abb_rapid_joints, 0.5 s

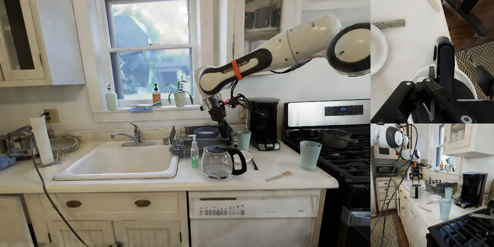R joints 10 39 8 -70 -13 88 -25, 630 132 178, -30 -24 -92, -69 72 4, 58. Camera 49 677 453, 85 -47 -23, -49 -87 -4
MoveAbsJ [10.3,38.9,7.7,-69.6,-13.2,88.1,-24.6], vmax, fine, tool0;
g_MoveTo 58.5;

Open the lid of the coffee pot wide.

MoveAbsJ [12.3,43.1,6.5,-62.8,-15.4,83.9,-23.6], vmax, fine, tool0;
g_MoveTo 58.3;
